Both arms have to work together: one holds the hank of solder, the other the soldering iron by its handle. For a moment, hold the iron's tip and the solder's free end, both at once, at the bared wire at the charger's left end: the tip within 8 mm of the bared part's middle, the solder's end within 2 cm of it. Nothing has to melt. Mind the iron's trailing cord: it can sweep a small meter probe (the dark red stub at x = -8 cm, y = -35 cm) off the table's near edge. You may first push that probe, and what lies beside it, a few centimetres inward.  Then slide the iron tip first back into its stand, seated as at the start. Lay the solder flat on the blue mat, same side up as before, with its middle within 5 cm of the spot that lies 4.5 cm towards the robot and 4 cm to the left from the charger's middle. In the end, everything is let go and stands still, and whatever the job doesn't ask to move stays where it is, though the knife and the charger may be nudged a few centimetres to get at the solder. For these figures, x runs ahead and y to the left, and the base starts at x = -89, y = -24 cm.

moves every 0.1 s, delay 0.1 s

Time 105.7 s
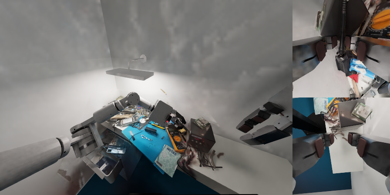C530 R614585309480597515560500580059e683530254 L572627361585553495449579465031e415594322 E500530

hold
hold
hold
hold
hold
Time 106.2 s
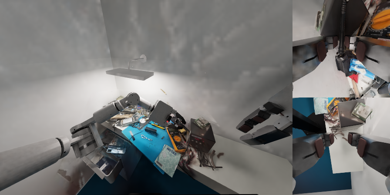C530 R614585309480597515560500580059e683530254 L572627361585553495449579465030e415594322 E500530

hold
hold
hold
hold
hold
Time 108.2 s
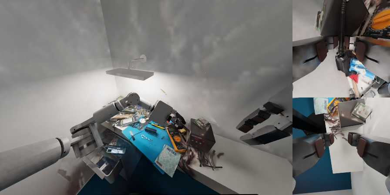C530 R614585309480597515560500580059e683530254 L572627361585552495449579466036e415594322 E500530

hold
hold
hold
hold
hold
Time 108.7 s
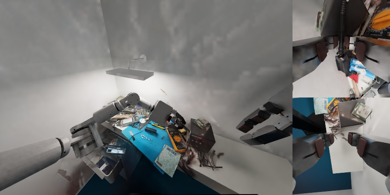C530 R614585309480597515560500580059e683530254 L572627361585552495449579466035e415594322 E500530

hold
hold
hold
hold
hold
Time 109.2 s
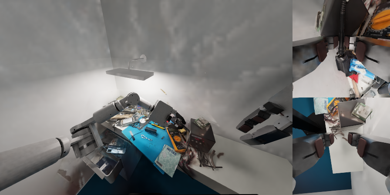C530 R614585309480597515560500580059e683530254 L572627361585552495449579466031e415594322 E500530

hold
hold
hold
hold
L500499501500500500511
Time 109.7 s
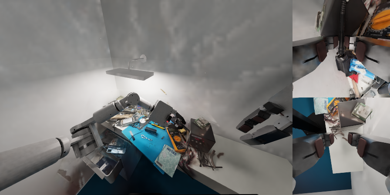C530 R614585309480597515560500580059e683530254 L572627361585552495449579466031e415594322 E500530

L500499501500500500512
L499499500
L498499500
L494496501
L489494501
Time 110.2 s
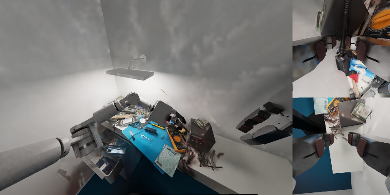C530 R614585309480597515560500580059e683530254 L572627361585553495449579466043e414594322 E500530

L491494501
L491494501
L489493501
L488492501
L493495501
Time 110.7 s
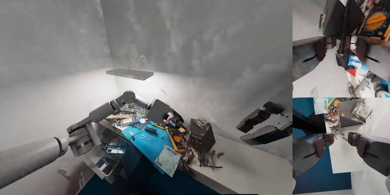C530 R614585309480597515560500580059e683530254 L566623361585553495449579466043e410594323 E500530

L493495501
L490492500
L489490501500500500505
L491492502
L491492501
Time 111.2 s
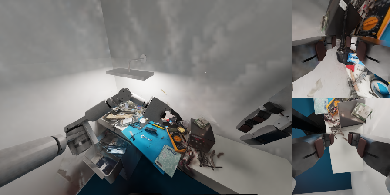C530 R614585309480597515560500580059e683530254 L562620361585553495449579466045e406593324 E500530

L490491501500499500505
L490490501500499500506
L490490501
L490490501
L493493501
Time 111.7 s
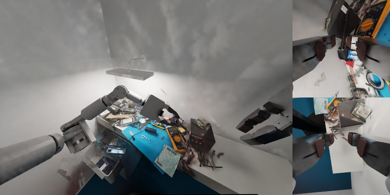C530 R614585309480597515560500580059e683530254 L556614362585553496449579465048e402591325 E500530

L493493501
L491491501
L492491501e500499500
L496495500e503501499
L499498501
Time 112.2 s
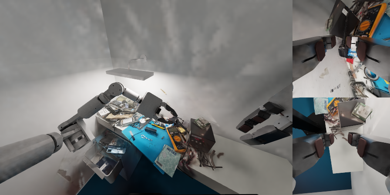C530 R614585309480597515560500580059e683530254 L552611363585553496449579465048e400590325 E500530

hold
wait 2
L504504499501500501500
L508508497502500501500
L509509496502500500500
L509509497503500500500
